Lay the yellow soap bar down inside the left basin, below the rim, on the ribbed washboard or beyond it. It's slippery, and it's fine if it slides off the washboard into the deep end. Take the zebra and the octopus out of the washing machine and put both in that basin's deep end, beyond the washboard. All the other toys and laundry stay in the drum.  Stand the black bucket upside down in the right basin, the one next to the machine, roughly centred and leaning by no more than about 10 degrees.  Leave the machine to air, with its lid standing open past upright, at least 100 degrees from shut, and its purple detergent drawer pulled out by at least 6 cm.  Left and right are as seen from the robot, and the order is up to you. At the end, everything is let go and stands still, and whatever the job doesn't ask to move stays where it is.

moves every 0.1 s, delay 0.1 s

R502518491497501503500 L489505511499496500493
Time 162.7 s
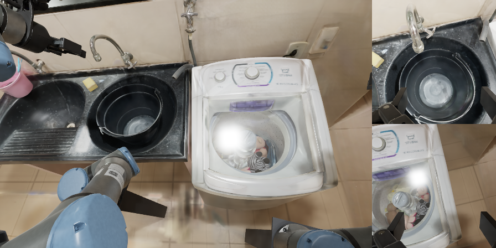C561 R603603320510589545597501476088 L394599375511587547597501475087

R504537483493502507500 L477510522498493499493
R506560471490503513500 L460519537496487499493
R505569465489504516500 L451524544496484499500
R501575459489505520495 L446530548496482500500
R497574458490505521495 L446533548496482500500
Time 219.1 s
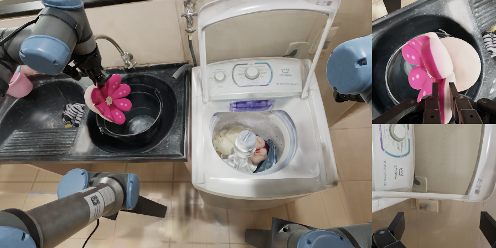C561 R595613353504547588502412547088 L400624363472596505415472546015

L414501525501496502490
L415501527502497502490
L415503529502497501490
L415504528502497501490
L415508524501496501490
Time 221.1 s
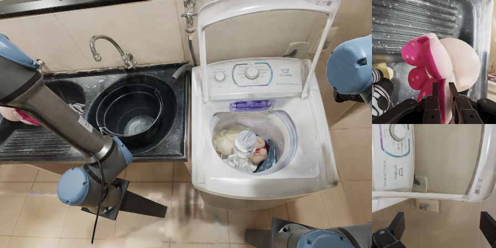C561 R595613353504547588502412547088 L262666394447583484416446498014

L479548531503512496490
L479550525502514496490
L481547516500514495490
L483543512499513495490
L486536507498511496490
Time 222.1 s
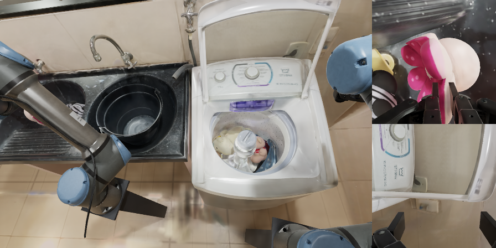C561 R595613353504547588502412547088 L250701407455589502414456526014

L498515500499504498490
L498506500
hold
hold
hold
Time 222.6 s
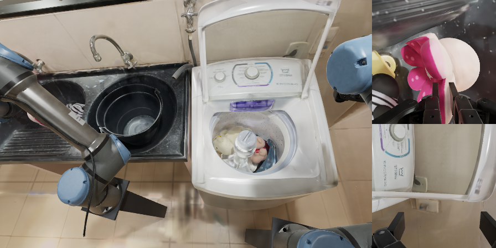C561 R595613353504547588502412547088 L249705407457590503414458530014

L500501500500500500536
L500501500500500500536
L500500500500500500536
L500500500500500500525
L500500500500500500512
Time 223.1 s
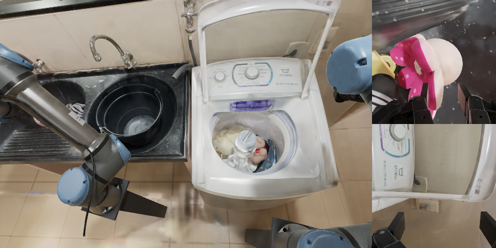C561 R595613353504547588502412547088 L249705407457590503414458530044

hold
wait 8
L506484504501499501500
L511469507502498502500
L526456490498503497500
L535455471494509491500
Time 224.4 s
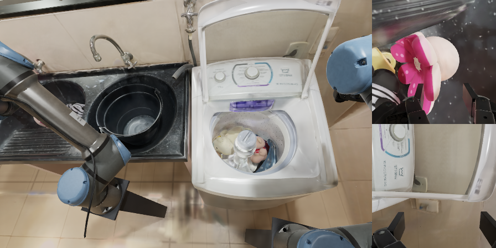C561 R595613353504547588502412547088 L252699408456590503414457529050

L547455452491517486500
L550456447491520484500
L558453448492524485500
L563449453493526486500
R493514505 L572449462496529489500
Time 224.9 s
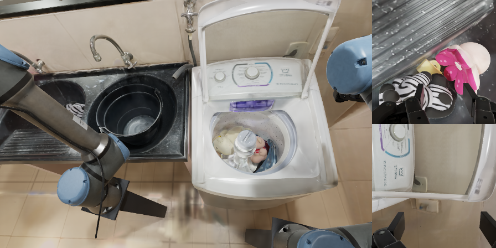C561 R595613353504547588502412547088 L274679388478597501420481557050

R487528509 L577452468498530490500
R476552515 L584460477499531492500
R470564516 L588466483500531494500
R464575516 L592476488500529496500
R464576513 L594481490500528497500
